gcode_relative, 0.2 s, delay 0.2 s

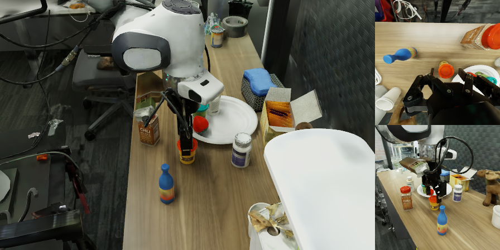R 550 -103 60, 1 0 -100, 15 99 0, 73. Camera 428 -697 635, 16 74 -65, 98 -22 -1

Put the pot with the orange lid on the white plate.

G91 G1 X0.0 Y0.1 Z0.5 A0.0 B0.0 C0.0 S72.6
